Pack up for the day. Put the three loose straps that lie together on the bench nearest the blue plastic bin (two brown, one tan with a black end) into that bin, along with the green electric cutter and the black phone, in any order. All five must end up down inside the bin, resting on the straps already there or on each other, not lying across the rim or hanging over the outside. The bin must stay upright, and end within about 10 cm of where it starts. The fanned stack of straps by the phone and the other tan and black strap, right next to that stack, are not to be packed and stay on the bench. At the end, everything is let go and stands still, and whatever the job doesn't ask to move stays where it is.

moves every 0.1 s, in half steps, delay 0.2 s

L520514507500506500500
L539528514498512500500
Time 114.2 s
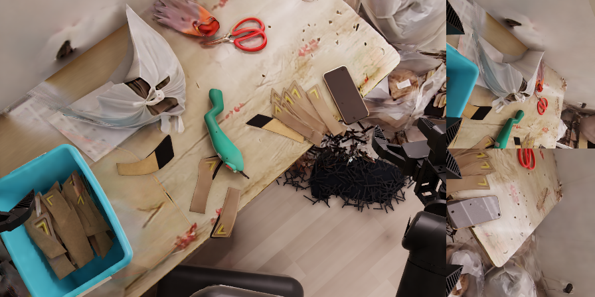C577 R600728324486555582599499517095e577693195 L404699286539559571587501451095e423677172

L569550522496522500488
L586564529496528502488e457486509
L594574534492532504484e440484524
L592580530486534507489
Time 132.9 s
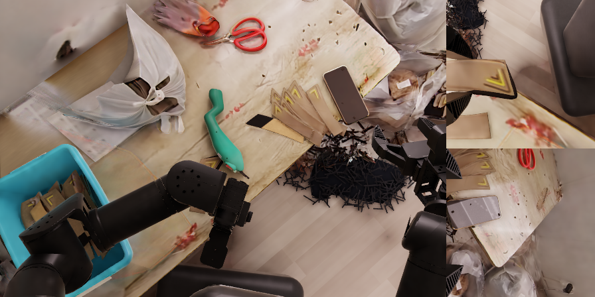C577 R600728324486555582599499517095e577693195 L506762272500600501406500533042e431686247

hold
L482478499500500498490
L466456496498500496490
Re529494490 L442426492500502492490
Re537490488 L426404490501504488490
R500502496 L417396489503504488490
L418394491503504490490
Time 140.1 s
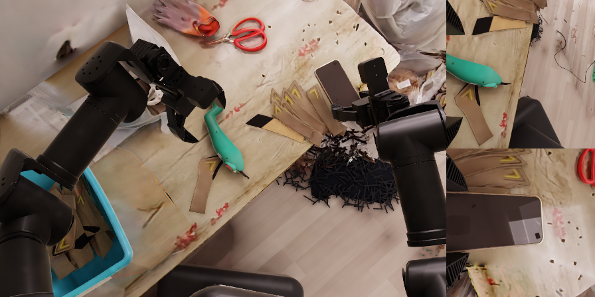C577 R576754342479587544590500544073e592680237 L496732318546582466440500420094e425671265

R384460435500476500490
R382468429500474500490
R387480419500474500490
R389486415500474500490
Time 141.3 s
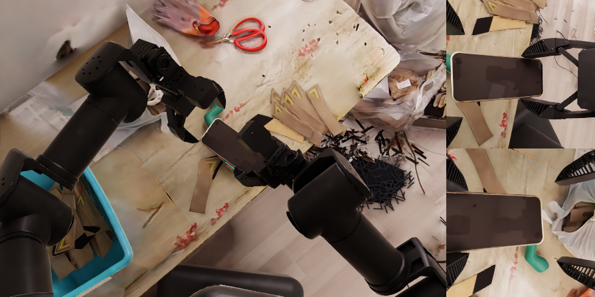C577 R515740304461587531562500579073e585688226 L496732318546582466440500420094e425671265

hold
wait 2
L502512496
L506522492
L509538487498498502500
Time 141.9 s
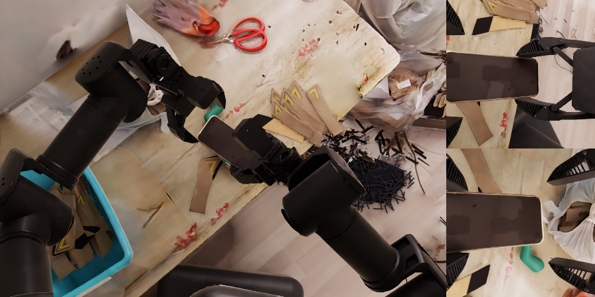C577 R514740305461587531561500579073e584688227 L496732318546582466440501420094e426672265

L511546485
L509536487
L507522490
L502510496500498500463e494496502
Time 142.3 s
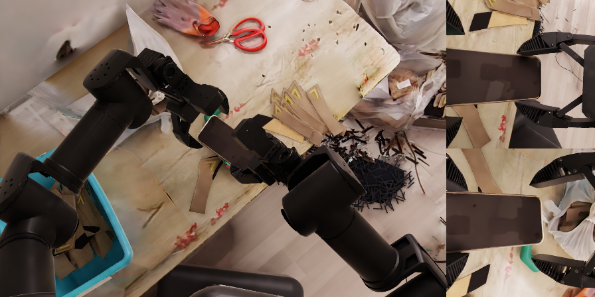C577 R514740305461587531561500579073e584688227 L498738316546582466441500420094e427673264

L500506496500498500463e492494502
L496502502502500502467
L500500502500500500482
L498500500500500500483
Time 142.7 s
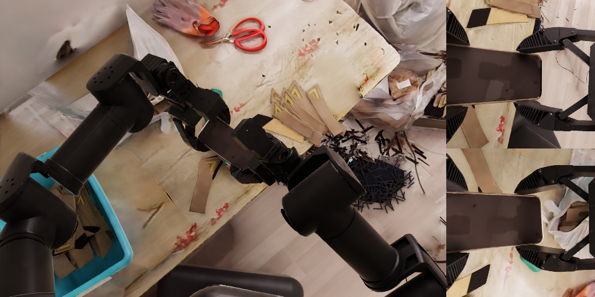C577 R514740305461587531561500579073e584688227 L499740315546582466441500419074e427673264

L498500500500500500483
L498500500500500500483
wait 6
R500500500498500500522
R500500500498500500522
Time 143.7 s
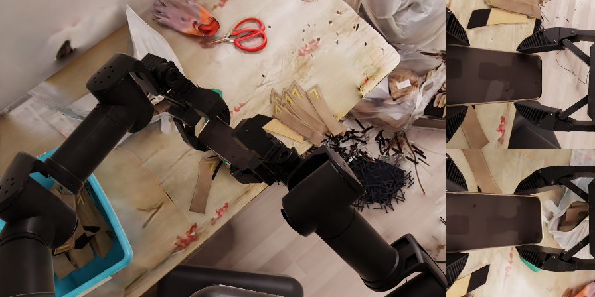C577 R514740305461587531561500579073e584688227 L499740315546582466441500419074e427673264

R500500502500500500519
R500502500500500500509
hold
hold
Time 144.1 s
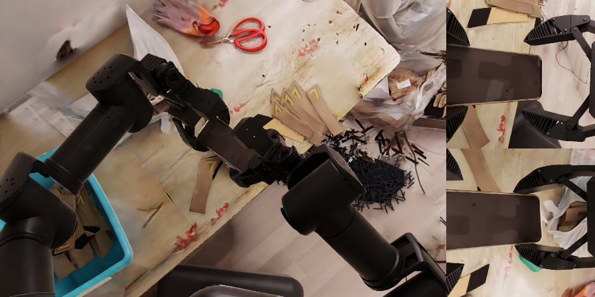C577 R513740305461587530561500579095e584687227 L499741315546582466441500419074e427673264

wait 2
R515482487
R530464476
R564442470504506502500
R588430467506514504500
